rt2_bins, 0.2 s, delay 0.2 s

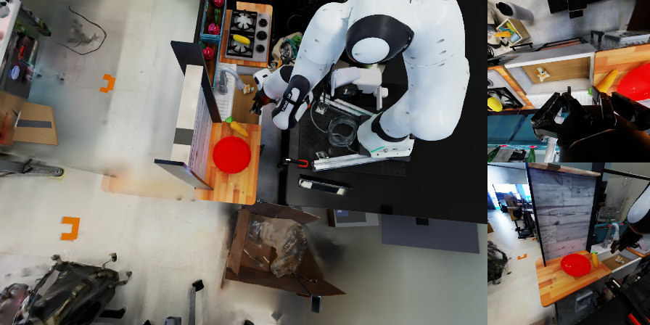R 506 -112 98, 32 -8 -94, 11 99 -4, 54. Camera 507 392 1144, 1 -21 -98, -99 -13 2

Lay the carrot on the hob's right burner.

0 147 145 124 128 121 111 99
